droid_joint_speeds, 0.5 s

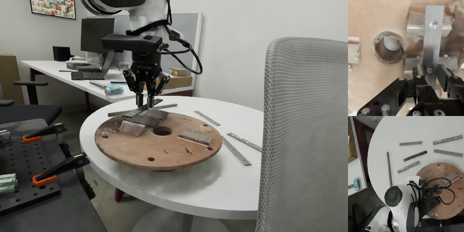R joints 1 -5 -6 -157 -1 153 -38, 397 -36 138, 0 0 -100, -55 83 0, 22. Camera 150 -499 298, 57 75 -34, 81 -58 9

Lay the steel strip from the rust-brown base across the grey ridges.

[0.01, 0.08, 0.00, 0.02, 0.02, 0.06, 0.00, 1.00]
